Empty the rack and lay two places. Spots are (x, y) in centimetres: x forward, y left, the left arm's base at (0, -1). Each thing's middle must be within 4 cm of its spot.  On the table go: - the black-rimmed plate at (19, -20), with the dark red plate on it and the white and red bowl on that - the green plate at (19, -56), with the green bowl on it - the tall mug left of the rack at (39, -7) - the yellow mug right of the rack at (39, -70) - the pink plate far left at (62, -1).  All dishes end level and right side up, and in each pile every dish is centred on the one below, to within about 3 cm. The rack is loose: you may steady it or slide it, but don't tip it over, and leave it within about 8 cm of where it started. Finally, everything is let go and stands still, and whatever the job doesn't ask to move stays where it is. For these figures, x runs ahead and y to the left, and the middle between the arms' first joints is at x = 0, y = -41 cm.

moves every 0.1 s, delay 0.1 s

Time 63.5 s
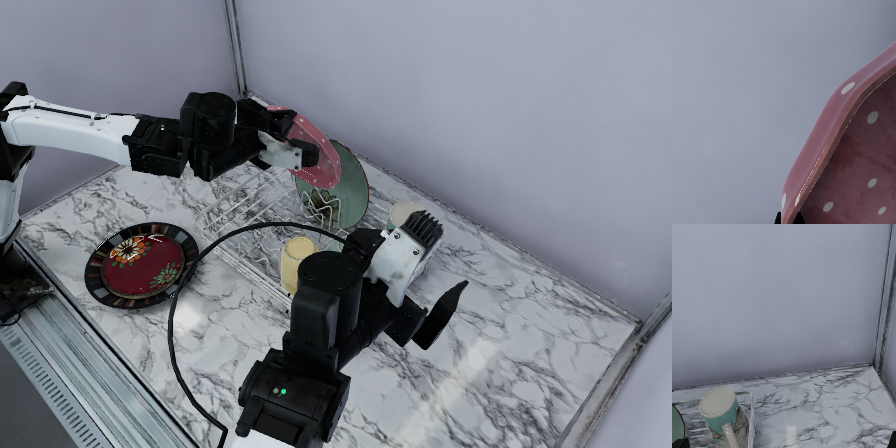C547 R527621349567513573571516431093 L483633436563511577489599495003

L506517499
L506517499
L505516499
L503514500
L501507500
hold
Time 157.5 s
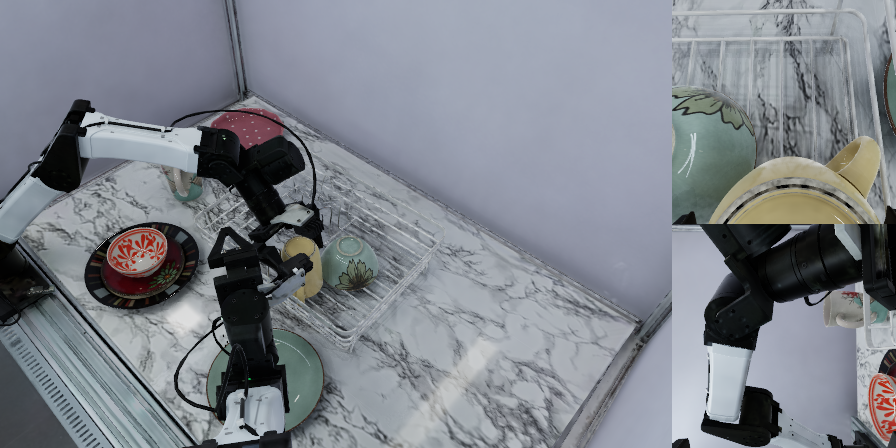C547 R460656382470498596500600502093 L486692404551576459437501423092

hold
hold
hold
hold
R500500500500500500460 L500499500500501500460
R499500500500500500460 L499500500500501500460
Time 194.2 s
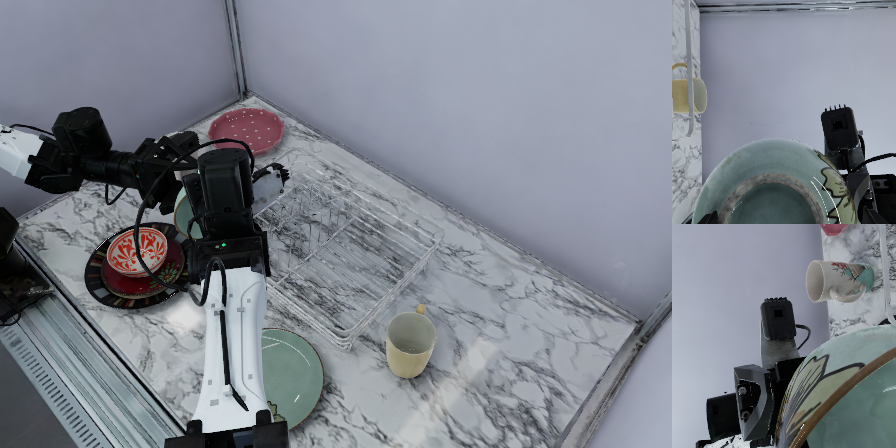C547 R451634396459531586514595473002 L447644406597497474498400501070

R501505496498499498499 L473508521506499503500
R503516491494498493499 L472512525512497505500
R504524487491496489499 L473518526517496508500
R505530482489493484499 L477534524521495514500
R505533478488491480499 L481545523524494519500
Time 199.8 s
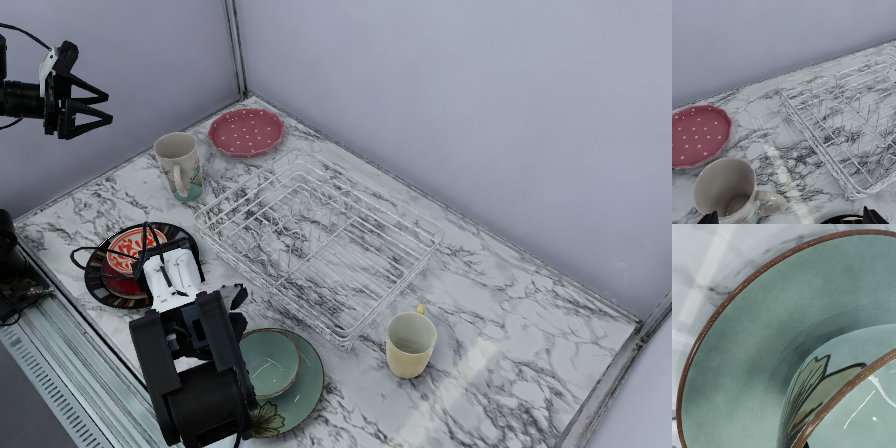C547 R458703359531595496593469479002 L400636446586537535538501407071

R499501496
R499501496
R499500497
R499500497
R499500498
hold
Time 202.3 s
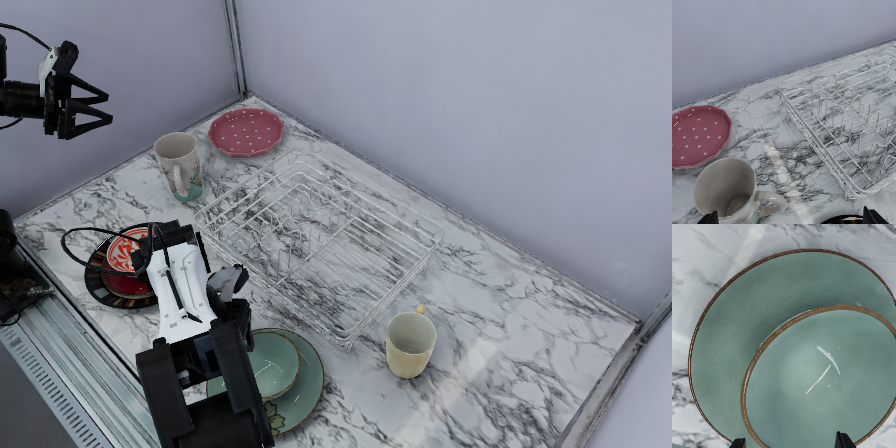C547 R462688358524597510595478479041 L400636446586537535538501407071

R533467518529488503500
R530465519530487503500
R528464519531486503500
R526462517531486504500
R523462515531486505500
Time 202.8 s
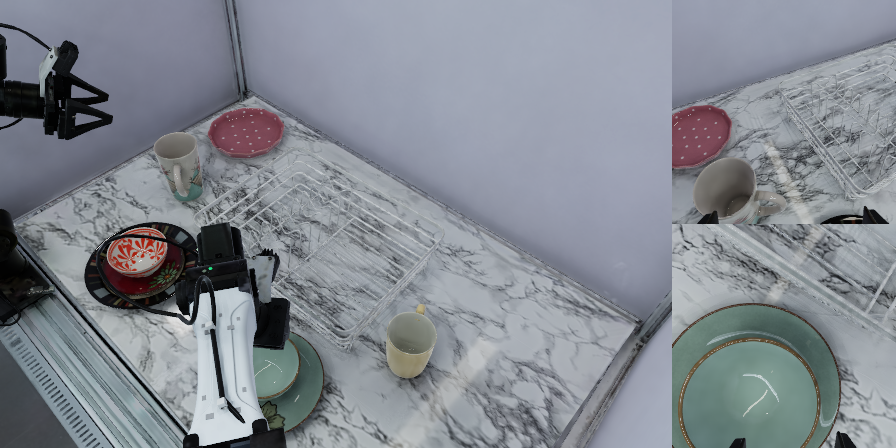C547 R475678359518591536598487483041 L400636446586537535538501407071

R520461513531485505500
R518460511532485504500
R515459509533485503500
R513457507533485502500
R510456504534485501500
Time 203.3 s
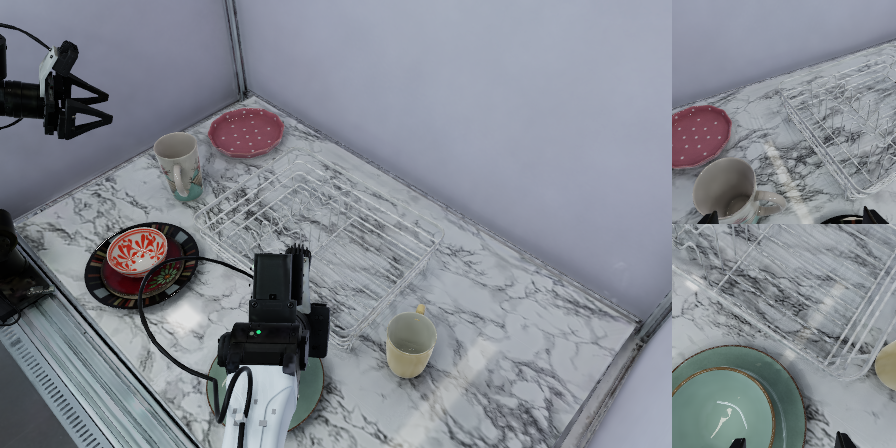C547 R488667357509575566599498489041 L400636446586537535538501407071

R509455502534485500500
R505457500532486499500
R502458500530487498500
R497464503525488497500
R496470504521490496500
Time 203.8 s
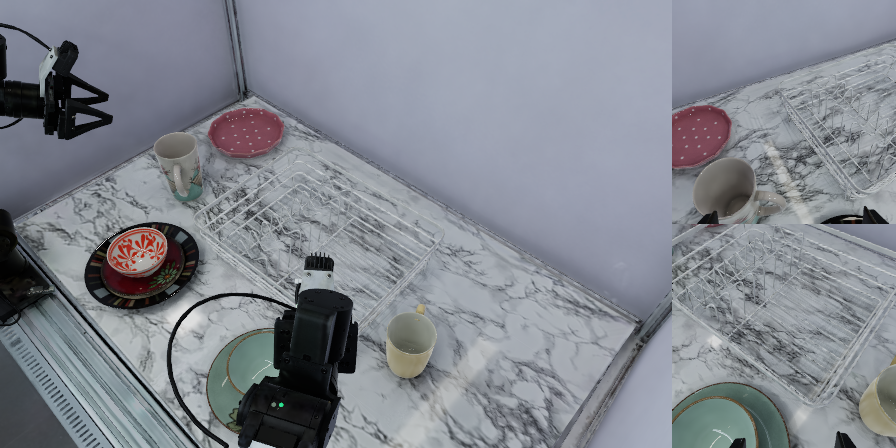C547 R494657353502552585600503496041 L400636446586537535538501407071

R495477506516491496500
R496481506512493496500
R496484506510494497500
R497485506509495497500
R498486506509496497500
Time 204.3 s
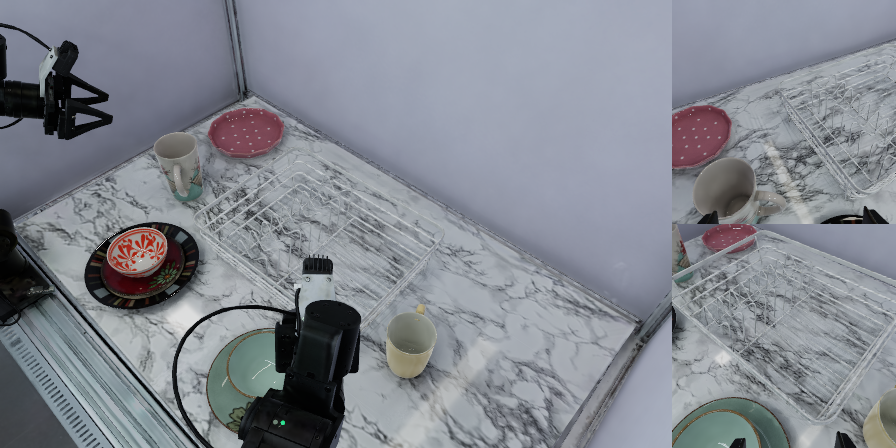C547 R494654353497545589600503501041 L400636446586537535538501407071

R498486506509497496500
R499487505508497496500
R499489504506498497500
R499492503504499498500
R500496502
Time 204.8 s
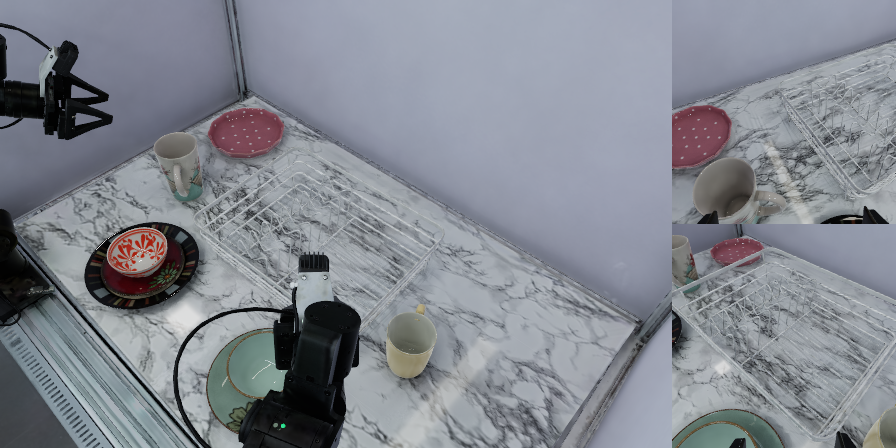C547 R493651354496539592600501504041 L400636446586537535538501407071

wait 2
R500502499
R500502499
R501502499
R501502499
R501502499
R501502499
R501502499
R501502499
R500502499
R500502500
hold
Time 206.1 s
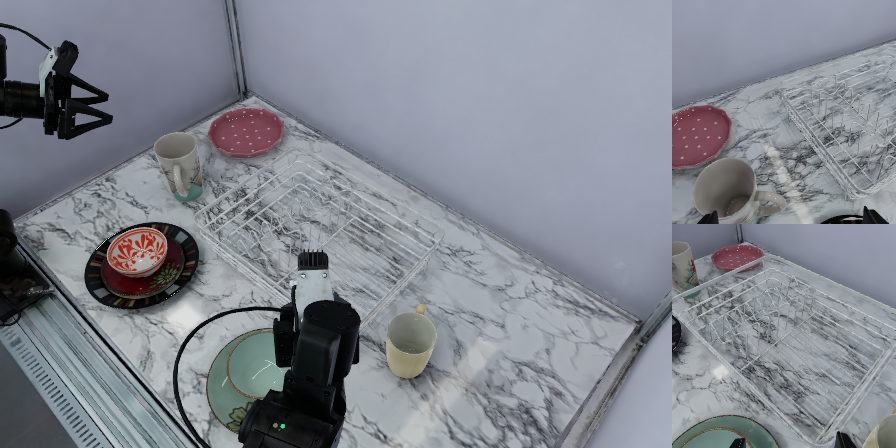C547 R493650354496537593600500505041 L400636446586537535538501407071

hold
hold
hold
hold
hold
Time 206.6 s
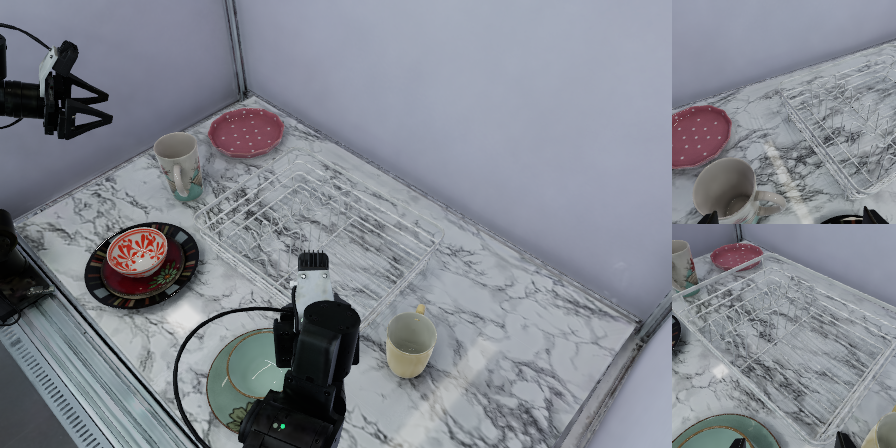C547 R493650354496538593600500504041 L400636446586537535538501407071

hold
hold
hold
hold
hold
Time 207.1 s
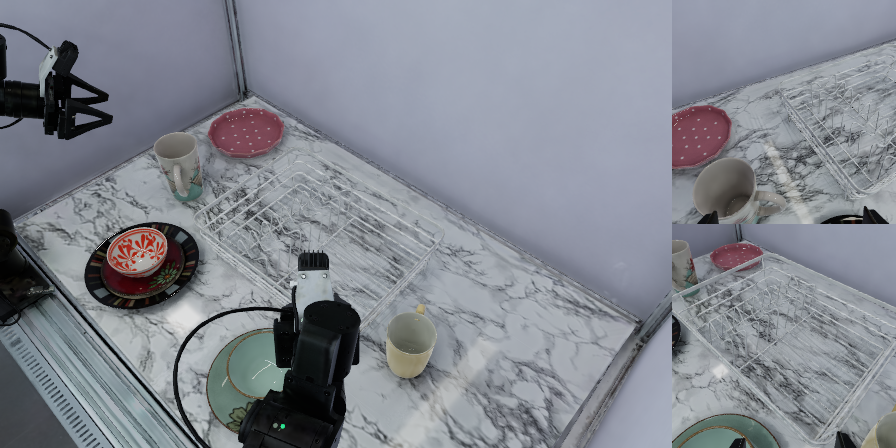C547 R493650354496538593600500504041 L400636446586537535538501407071

done
